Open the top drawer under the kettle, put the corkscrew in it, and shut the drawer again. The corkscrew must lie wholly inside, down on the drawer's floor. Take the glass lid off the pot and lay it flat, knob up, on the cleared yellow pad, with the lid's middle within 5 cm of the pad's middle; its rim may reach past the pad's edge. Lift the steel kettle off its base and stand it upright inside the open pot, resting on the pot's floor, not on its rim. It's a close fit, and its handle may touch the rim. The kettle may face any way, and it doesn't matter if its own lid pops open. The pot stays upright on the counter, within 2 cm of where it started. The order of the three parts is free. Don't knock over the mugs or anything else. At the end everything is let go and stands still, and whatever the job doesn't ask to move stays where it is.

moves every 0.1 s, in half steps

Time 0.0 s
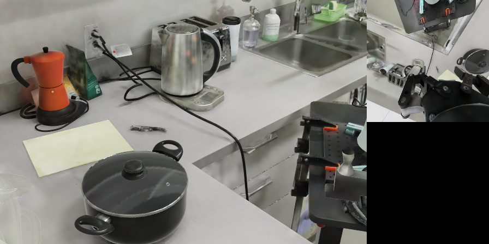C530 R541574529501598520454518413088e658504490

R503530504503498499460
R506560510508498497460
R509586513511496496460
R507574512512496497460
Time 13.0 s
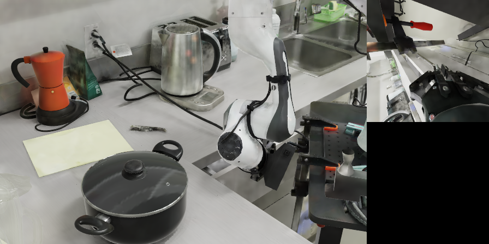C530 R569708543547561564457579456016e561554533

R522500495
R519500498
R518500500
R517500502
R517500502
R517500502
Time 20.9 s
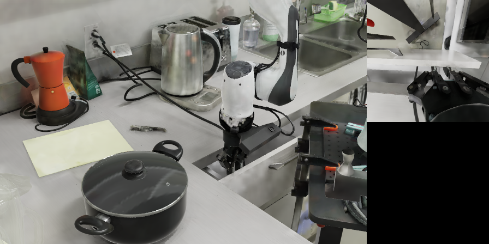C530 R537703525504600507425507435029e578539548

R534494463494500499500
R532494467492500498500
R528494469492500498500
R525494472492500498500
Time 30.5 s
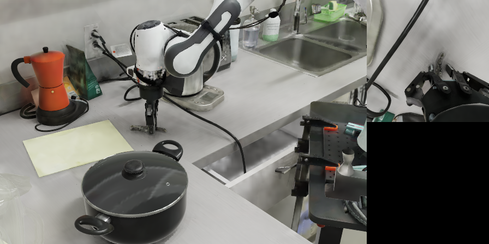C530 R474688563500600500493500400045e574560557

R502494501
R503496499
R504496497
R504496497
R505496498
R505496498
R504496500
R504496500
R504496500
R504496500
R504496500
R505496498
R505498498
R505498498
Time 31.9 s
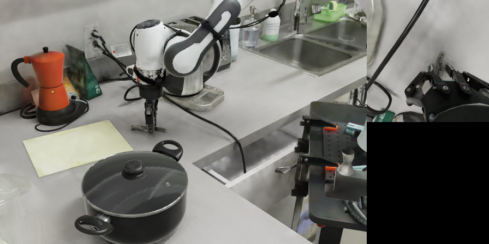C530 R474688563500600501493501400045e574559556

R505500498
hold
hold
hold
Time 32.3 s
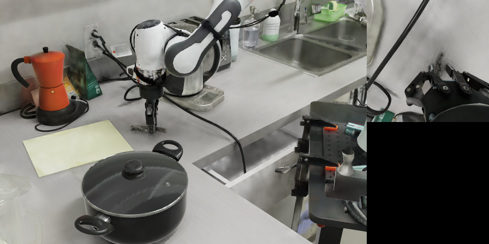C530 R474688563500600501494501400045e574559556

hold
hold
hold
hold
hold
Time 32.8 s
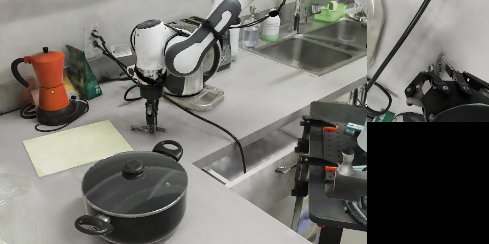C530 R475688563500600500494500400045e574559557

R498500499500500500460
R498502499500500500460
R498502499500500500460
R498502499500500500468
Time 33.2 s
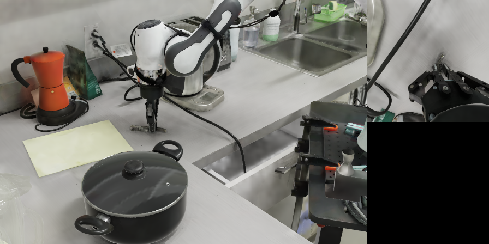C530 R475688563500600500494500400024e574559557

R498502499500500500477
R498502499500500500485
R498502499500500500485
R498502499500500500485
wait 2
R498464499
R501424498
R532404484501510494490
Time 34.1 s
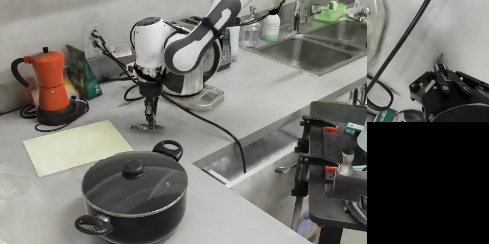C530 R474684563499600500493500400016e575556556

R568396471503518486490
R599424461503526479490
R612452457504530478490
R617474457502530479490
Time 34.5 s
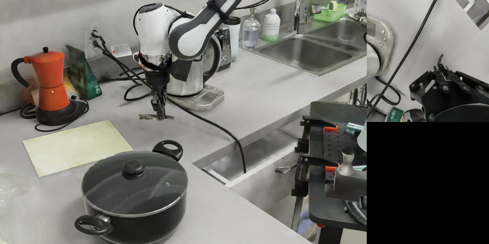C530 R484674558508600501482502402016e579545553

R588486469502522483490
R586488473503524484490
R587488471503526484490
R594486466504530482490
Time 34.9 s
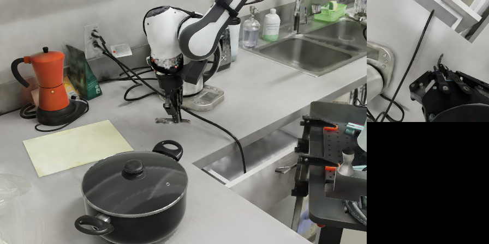C530 R495675554515599500472504404016e581539552

R573484473504522487490
R574482471505522485490
R579482470505524485490
R591482464504528482490
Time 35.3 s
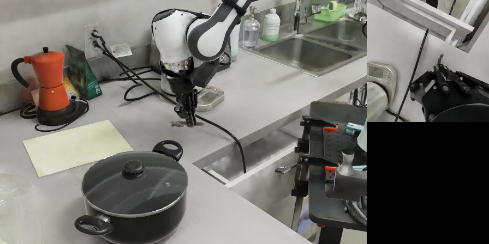C530 R507675548524597498460508409016e583534549

R570482474504522487490
R571482472505522485490
R577482470505524485490
R586482464504528482490
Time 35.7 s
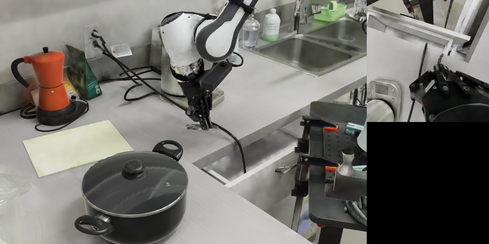C530 R517675544530595496452512413016e585531548

R567482472504520487490
R568482471504520487490
R573482469505524485490
R585482463506526483490
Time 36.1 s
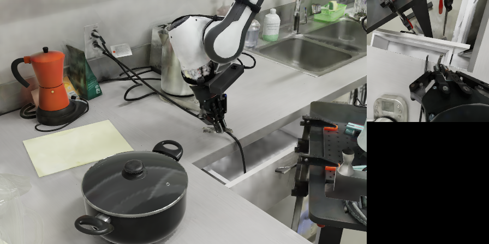C530 R528675540537593493443517420016e587527546

R565482472504520487490
R566482470505520485490
R571484468505522485490
R582486464506526483490
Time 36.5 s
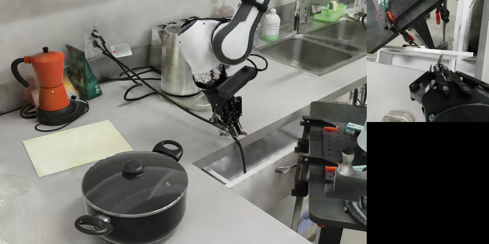C530 R541675534544589489435524428016e589524544

R560486473504518487490
R555506478504516487490
R553524481505516485490
R545530484505516485490
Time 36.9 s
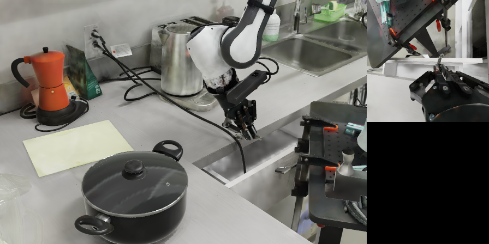C530 R551677532550586487430530435016e589524543

R530548488504510487490
R512558490504506491490
R499564493503502493490
R487552496
